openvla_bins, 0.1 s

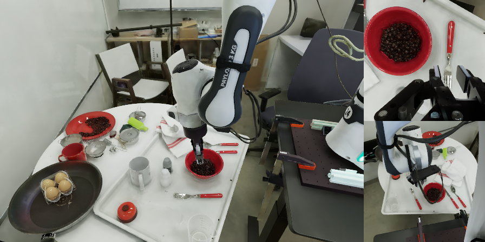R 61 127 741, 15 79 59, 4 59 -80, 26. Camera 731, 0 -80 -59

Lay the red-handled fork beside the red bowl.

125 111 126 128 129 126 81
